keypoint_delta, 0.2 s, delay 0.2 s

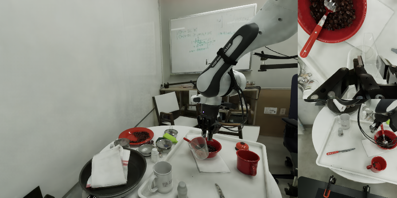R 253 364 622, -9 99 -3, 42 1 -91, 25. Camera 534, -2 25 97, 100 7 0

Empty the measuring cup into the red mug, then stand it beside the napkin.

R484558544438479443416478489
